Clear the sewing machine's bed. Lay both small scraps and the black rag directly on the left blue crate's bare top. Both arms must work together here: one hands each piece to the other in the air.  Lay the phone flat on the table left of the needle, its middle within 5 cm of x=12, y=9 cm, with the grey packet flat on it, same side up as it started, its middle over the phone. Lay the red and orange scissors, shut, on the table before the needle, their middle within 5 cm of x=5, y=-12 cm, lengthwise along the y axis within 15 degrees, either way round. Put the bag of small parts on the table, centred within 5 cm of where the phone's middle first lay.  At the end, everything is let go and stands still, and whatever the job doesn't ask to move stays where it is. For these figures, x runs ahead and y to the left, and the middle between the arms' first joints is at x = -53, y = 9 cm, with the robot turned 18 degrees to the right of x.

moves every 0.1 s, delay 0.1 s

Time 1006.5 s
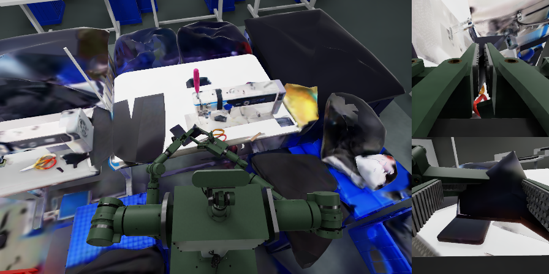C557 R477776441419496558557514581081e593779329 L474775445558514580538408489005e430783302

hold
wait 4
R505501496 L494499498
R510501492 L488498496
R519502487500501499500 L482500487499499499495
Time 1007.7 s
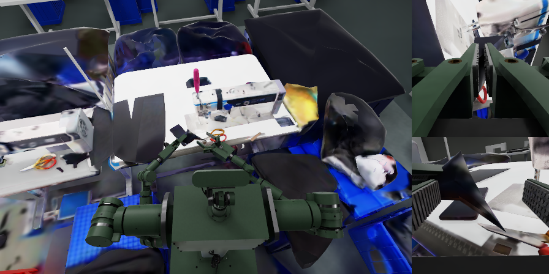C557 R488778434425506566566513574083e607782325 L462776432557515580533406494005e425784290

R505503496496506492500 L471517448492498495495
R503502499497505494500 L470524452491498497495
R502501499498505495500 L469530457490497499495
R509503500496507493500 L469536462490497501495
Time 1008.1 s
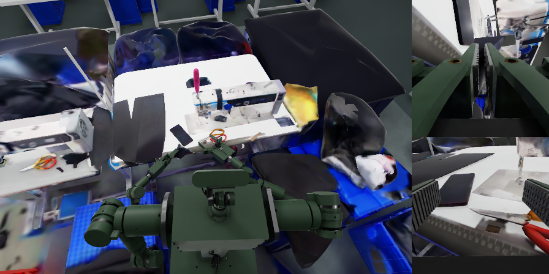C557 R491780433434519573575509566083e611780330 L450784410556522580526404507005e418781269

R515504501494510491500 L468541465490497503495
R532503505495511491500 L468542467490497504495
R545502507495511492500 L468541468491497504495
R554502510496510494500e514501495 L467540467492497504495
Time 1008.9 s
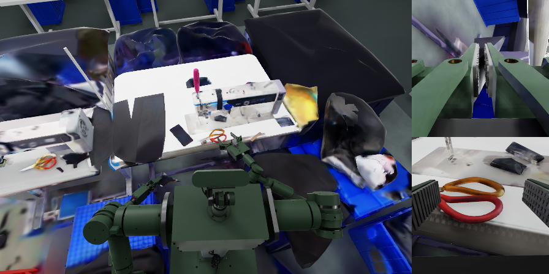C557 R527782440459537583590500544083e621778330 L422818381546546576532412534005e405767243

R559501512500505500500 L464536465496499503495
R559501512500505500500 L463534465496499503495
R558501511500505500500 L463532465497499503495e489486490
R559500512500505499500 L462532465498499502495e494491494
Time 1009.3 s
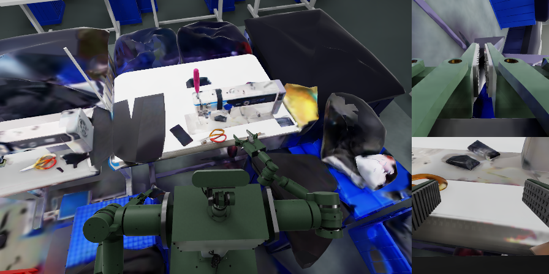C557 R552782446465537586593501537083e637775325 L406833365542552574535415540005e395759236

R559501512500505499500 L460531466499499502495
R558501513500505500500e525490485 L461530466499499503495
R558502513500505500500 L462530466499499503495
R558502514500505500500 L462530467500499502495
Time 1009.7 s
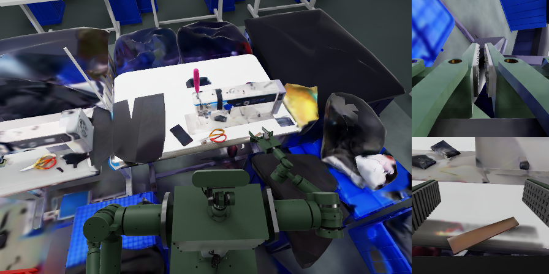C557 R577782452472537589595500530083e649770319 L389846349539555574538417542005e392757235

R559503515499506500500 L460531466499499502495
R558503515499506499500 L466526472e496510511
R558502517500506500500 L471523475499499502495e496511512
R557503518500506500500 L479515485
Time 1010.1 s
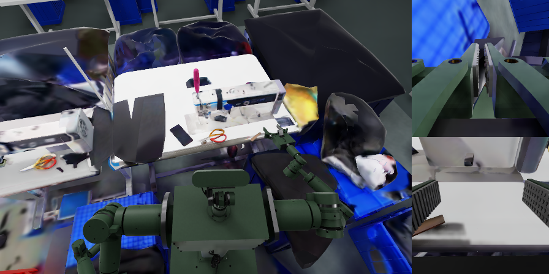C557 R602784459479537590597501522083e658764316 L374859335537557573539419543005e389761239

R558504518499506500500 L486510489
R551503516499506499500e506494502 L493505495
R544502514500505499500e503497502
R528501509500503500500
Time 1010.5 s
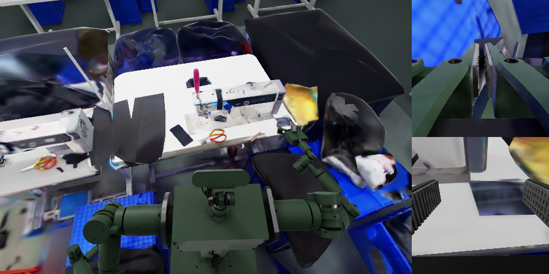C557 R625785466487538591599500514083e663760316 L369863331536558573540419544005e387762241

R518500505500502500500
R507500503
R502500501
hold
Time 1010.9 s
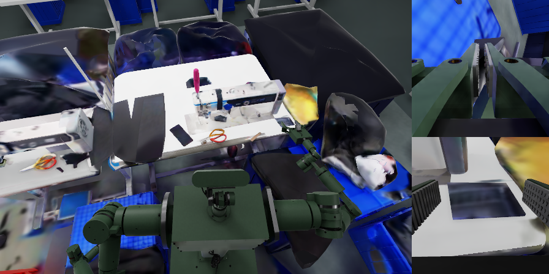C557 R631786469489538592599500512083e664759317 L369863331536558573540419544005e387762241

hold
hold
R499502505500500500490 L500505500
R497504511500500500490 L499510500
R495505516501500500473 L497516500
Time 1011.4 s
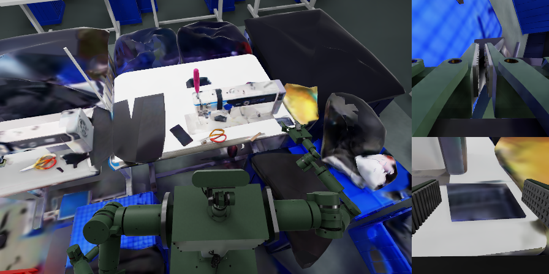C557 R631786470489538592599500511078e663760318 L369864331536558573540420544005e386763243

R494506518501500500482 L496521500
R495508514501500500483 L496523500
R497509510 L496523501
R498509504 L497517502
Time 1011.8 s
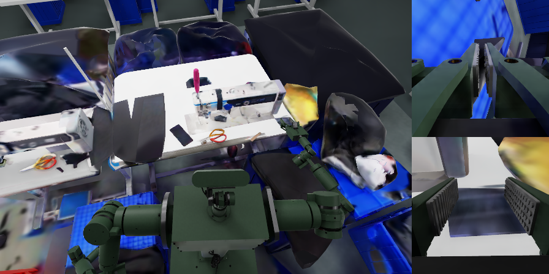C557 R629789477489537592599500512050e659762323 L368873330536558573540420544005e384767249

R499508501 L498513501
R500506500 L499506500500500500540
R500503500 L499501501500500500540
R500502500 L496497499500500500539
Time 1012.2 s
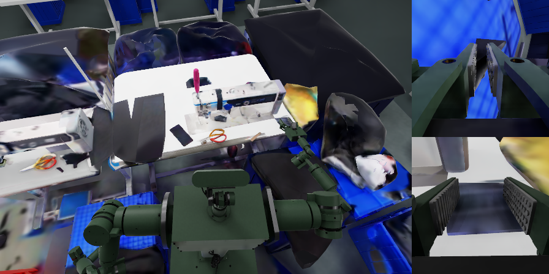C557 R628792477489537592599500512048e657764323 L367878331536558573540419544020e381770253

L493494498500499500519
R500502500 L488491497500499500506
R500502500 L484488496
L484481496
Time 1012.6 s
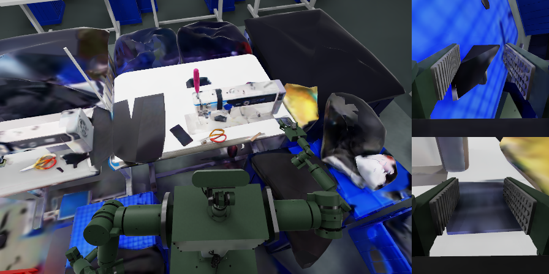C557 R628792477489537592599500512048e657764323 L363874330535558574540419544048e380768252

L486475495
L491472495e505490485
L494471495e508490484
L497479496
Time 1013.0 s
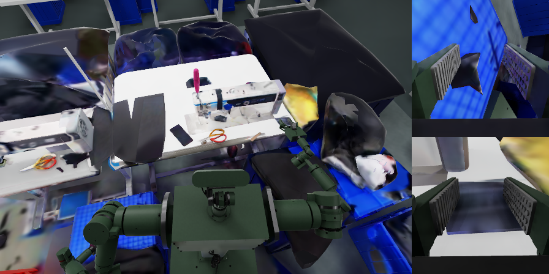C557 R628792477489537592599500512048e656764323 L358863328536557574540419544048e380764247

L499487497
L499495499
hold
hold
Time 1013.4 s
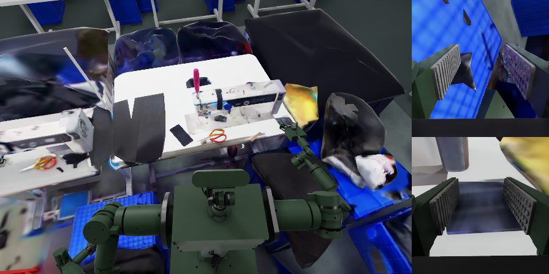C557 R628792477489537592599500512048e657764323 L357858327535558574540420544048e381762243

hold
R500495500
R500489499
R497490499
R494492499500499500500
R493498498500498500500
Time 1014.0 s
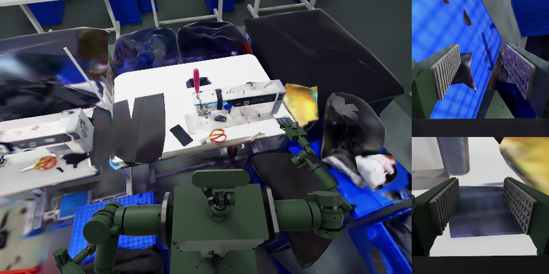C557 R628790477489537592599500512048e658763323 L357858327535558574540419544048e381762243

R493502498
R496506499
R499506500
R500504500
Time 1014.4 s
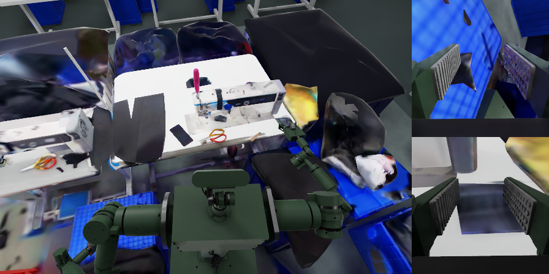C557 R625791476488537592599500513048e657763323 L357858327535558574540419544048e381762243

hold
R500501501
R500501501
R500501500
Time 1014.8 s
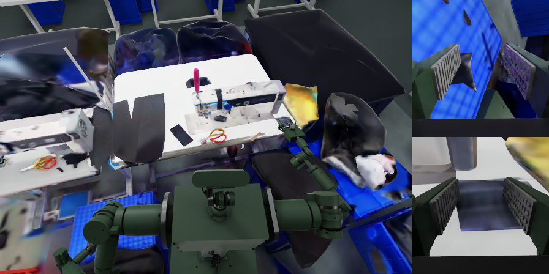C557 R625792476488537592599500513048e657764323 L357858327535558574540419544048e381762243

R500501500
hold
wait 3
R500495500
R501489500
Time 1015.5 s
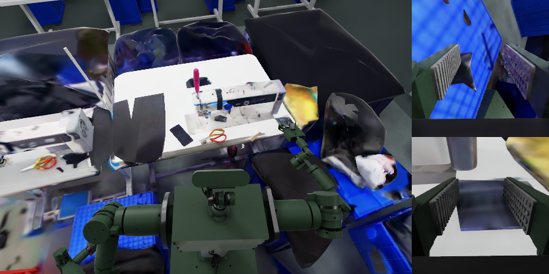C557 R625792476488537592599500513048e657764323 L357858327535558574540419544048e381762243

R504490501
R506492501
R506497501501501500500
R506502501
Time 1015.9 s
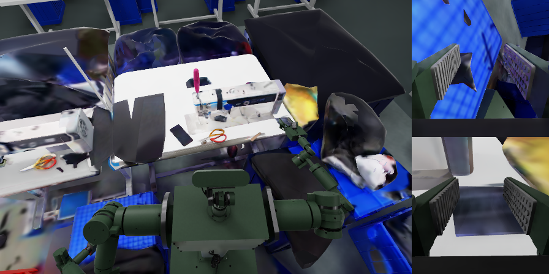C557 R627790476488537592599500513048e659762323 L357858327535558574540419544048e381762243

R503506500
R501507500
R499504501
R499501501
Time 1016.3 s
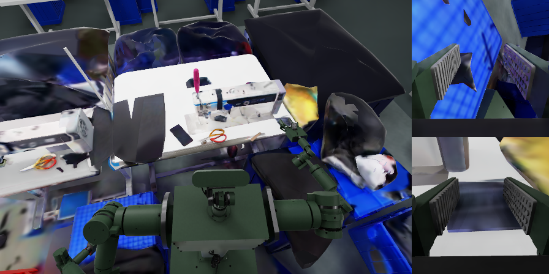C557 R629792477489537592599500512048e658763323 L357858327535558574540419544048e381762243

R500501500
hold
R500501500
R500501500
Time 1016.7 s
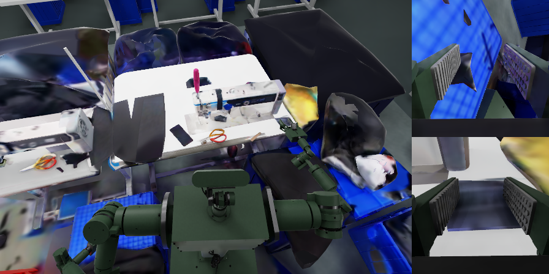C557 R628792477489536592599500512048e657764323 L357858327535558574540419544048e381762243

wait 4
R500501500
R500502500
hold
hold
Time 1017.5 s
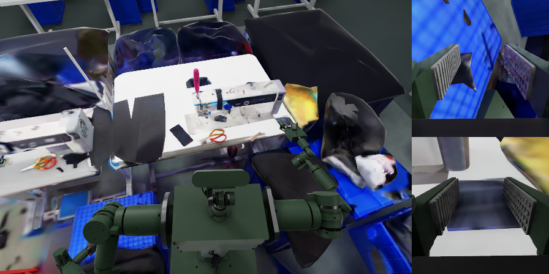C557 R628792477489536593599500512048e656764322 L357858327535558574540419544048e381762243

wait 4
R500502498499504500500
R499502496499508500500
R497502494500513501500
R496503491500518501500
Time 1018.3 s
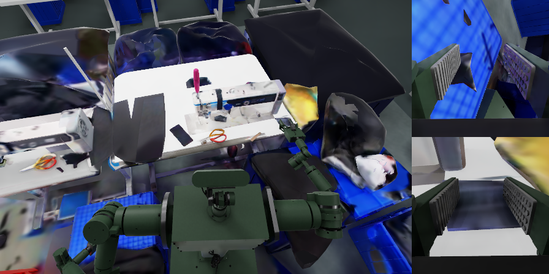C557 R629792476498536593600499503048e650769322 L357858327535558574540419544048e381762243

R495503490500519501500
R494502491500518501500
R494503490500518501500
R494502491500517501500
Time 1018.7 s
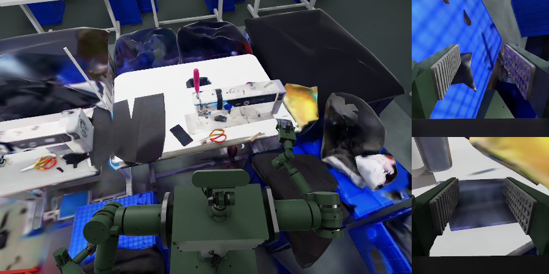C557 R628792472524536590597500474048e629779324 L357858327535558574540419544048e381762243

R495502491499518501500
R495502491498519502500
R495502492497518503500
R495502492497517503500
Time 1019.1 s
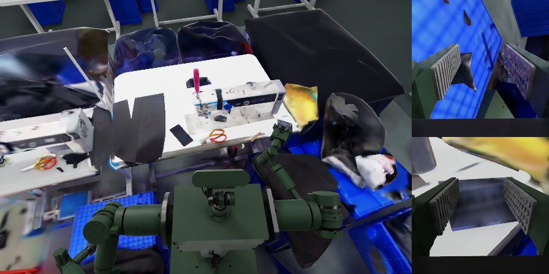C557 R627792467549538579585500447048e611779331 L357858327535558574540419544048e381762243

R495502492498517503500
R496502492498518504500
R496502491497519504500
R495502491497518503500
